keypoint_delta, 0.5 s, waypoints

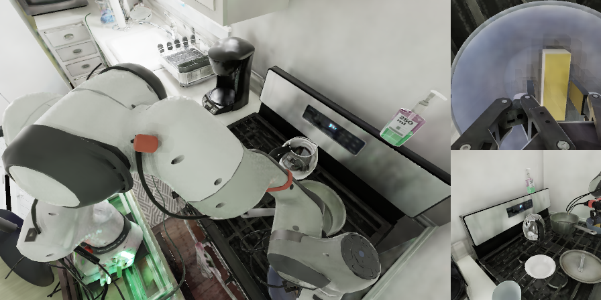R 211 719 80, -3 100 0, 97 3 23, 45. Camera 793, 0 78 62, 100 0 0

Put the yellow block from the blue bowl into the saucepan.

R500510501501501498510498501
